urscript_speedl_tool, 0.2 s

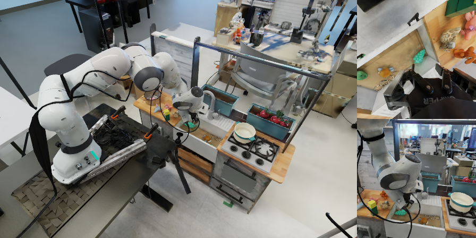R 81 973 967, -4 94 34, -40 -33 85, 67. Camera 1152, 0 71 70, 100 0 0

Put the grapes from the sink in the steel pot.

speedl(in_tool([-0.002, -0.001, 0.002, -0.01, -0.01, 0.00]), a=5)
rq_move(53)
